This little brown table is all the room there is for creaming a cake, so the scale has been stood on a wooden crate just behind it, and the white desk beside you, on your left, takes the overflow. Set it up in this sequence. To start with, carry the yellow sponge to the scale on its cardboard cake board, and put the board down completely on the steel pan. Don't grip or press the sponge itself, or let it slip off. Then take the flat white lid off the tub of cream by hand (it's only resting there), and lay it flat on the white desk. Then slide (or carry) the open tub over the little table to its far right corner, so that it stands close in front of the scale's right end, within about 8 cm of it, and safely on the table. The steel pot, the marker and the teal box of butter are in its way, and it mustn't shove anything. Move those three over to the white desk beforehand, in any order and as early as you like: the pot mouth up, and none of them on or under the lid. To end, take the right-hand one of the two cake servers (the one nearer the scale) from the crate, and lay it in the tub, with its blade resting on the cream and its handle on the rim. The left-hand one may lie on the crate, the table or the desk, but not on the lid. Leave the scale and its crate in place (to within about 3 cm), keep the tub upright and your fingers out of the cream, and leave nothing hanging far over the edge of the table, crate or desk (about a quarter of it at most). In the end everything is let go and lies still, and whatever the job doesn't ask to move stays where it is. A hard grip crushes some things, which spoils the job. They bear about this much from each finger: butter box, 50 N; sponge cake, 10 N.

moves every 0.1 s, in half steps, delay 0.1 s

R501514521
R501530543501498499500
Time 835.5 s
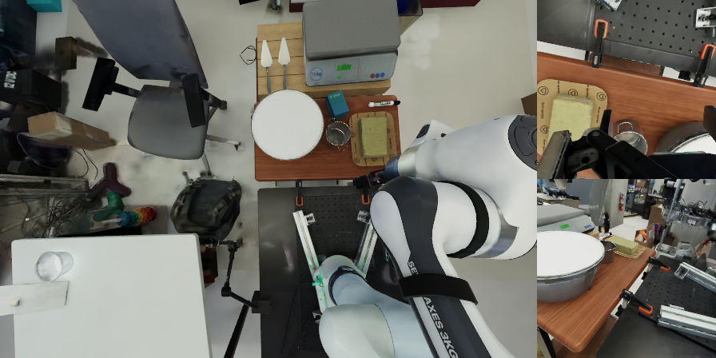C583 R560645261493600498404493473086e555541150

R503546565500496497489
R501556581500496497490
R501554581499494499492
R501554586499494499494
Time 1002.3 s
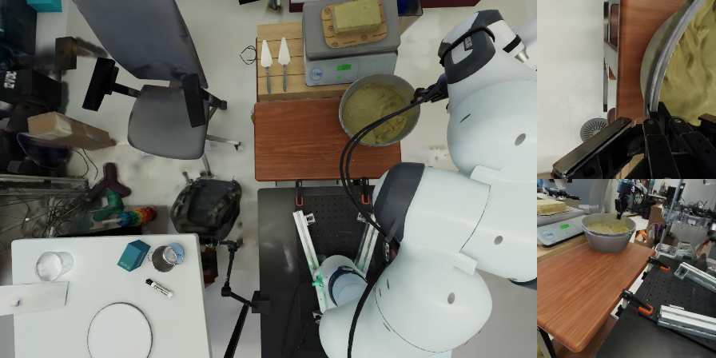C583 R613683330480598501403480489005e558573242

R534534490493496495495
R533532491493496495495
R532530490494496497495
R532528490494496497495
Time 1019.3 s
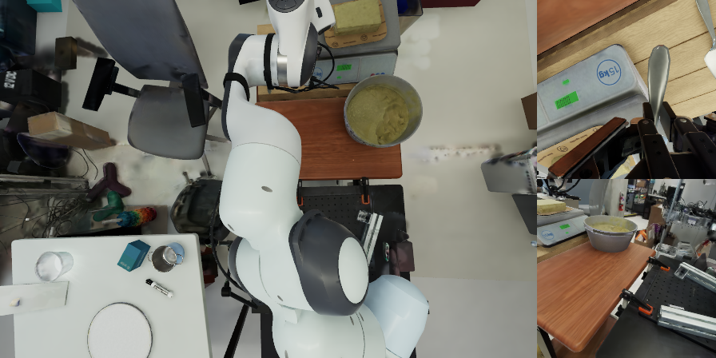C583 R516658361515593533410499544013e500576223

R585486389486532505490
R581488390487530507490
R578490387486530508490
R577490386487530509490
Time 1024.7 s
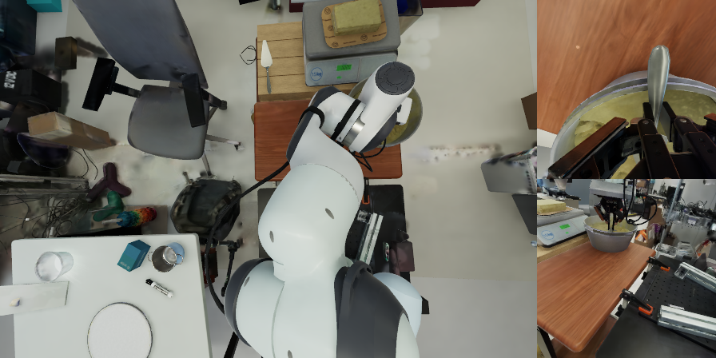C583 R565681311516598508450500587013e504564213

R511512509
R511512509503500497521
R510510507502500496521
R508508506500500497521
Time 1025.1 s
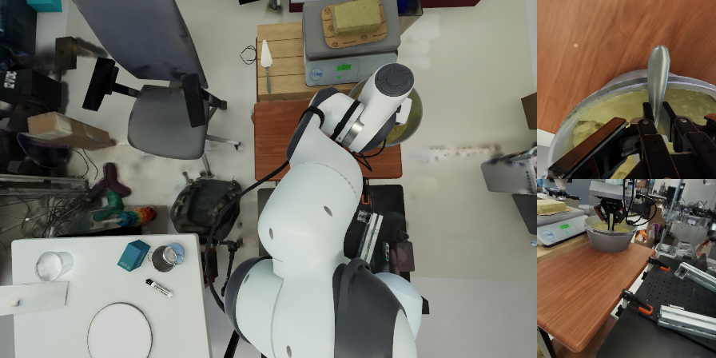C583 R566682312517598510450500587022e504564214

R503504506500500497513
R500500506
R497498506
R497498503
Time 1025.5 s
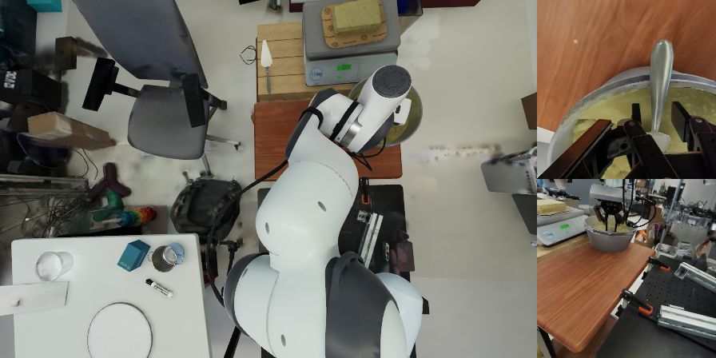C583 R567683312518598510450501587035e503566215

hold
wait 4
R494476497
R489452494
R482412489
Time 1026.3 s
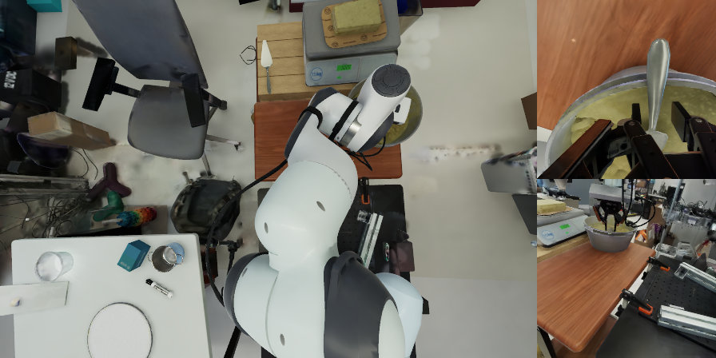C583 R567682313518598510450500587035e502565213

R474380481
R470378476
R470392473e497464429
R478432474496502504500e502474452
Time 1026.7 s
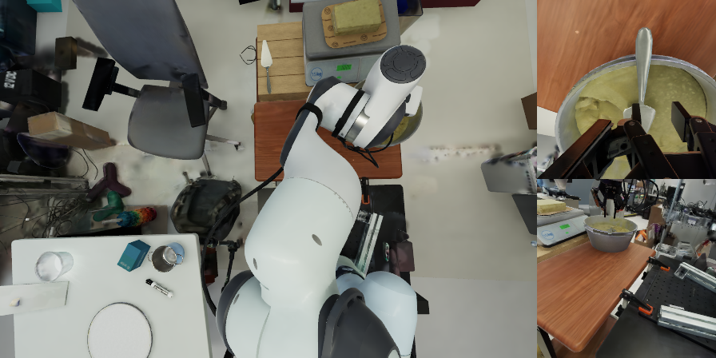C583 R564665313518598512449499586035e501562207

R490464474494502503500
R495486477494502500500
R499494479494502500500
R498494480
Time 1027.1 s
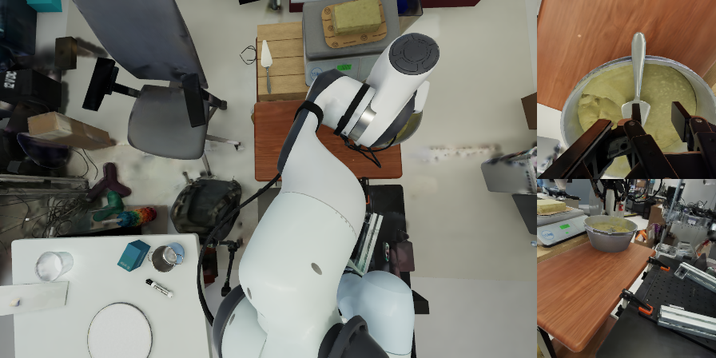C583 R563662313517598512450498586035e501561203

R498494480
R498494483
R495496488
R496498493
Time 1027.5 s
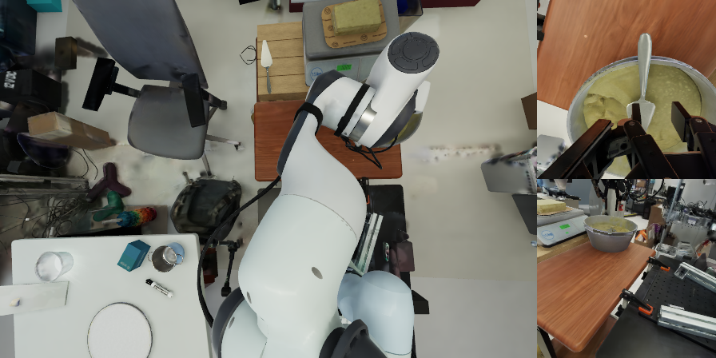C583 R563661311518598510450500587035e501560203

R497498497
hold
hold
hold
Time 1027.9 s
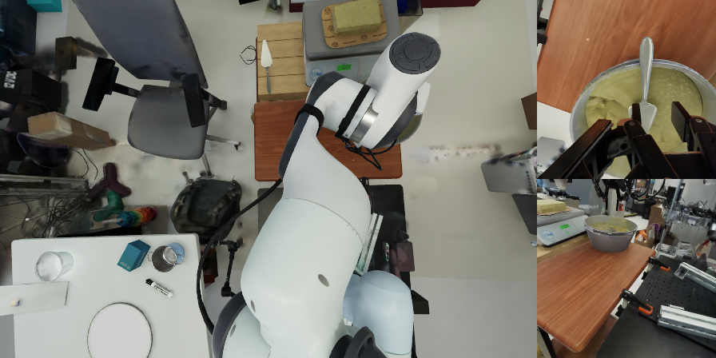C583 R562661310517598510450500587035e502559202

hold
hold
hold
hold
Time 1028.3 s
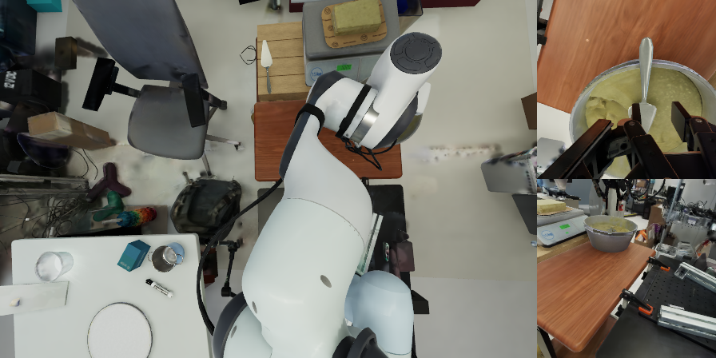C583 R562661310517598510450500587035e502559202

hold
hold
hold
hold
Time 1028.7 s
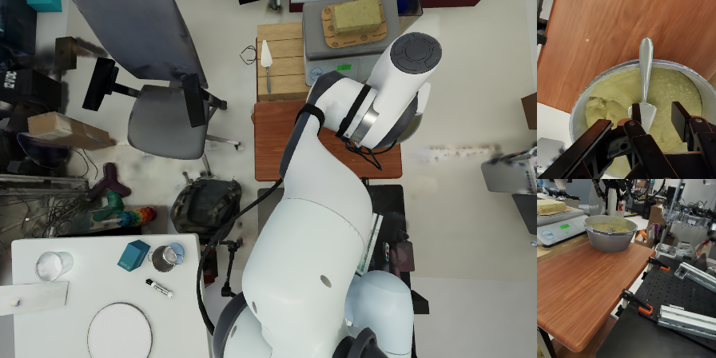C583 R562661310517598510450500587035e502559202

hold
hold
hold
hold
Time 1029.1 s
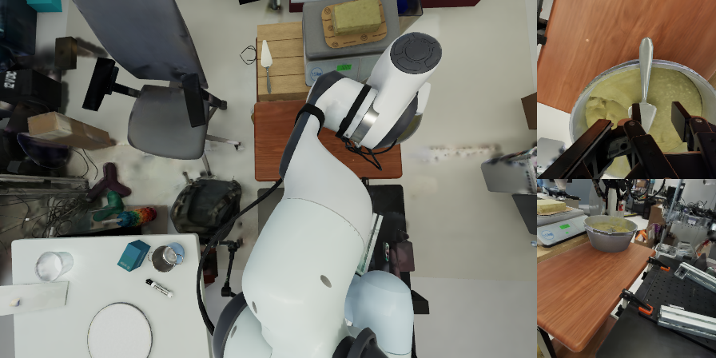C583 R562661310517598510450500587035e502559202

done
